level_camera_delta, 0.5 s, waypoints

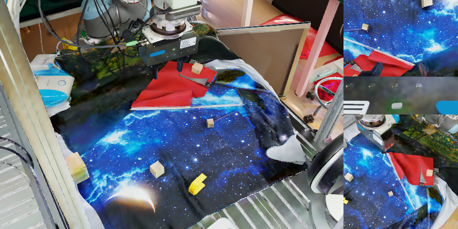R -13 688 763, -4 100 -1, -89 -5 -45, 66. Camera 930, 0 75 66, 100 0 0

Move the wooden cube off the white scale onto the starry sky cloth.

R565601652499569496490
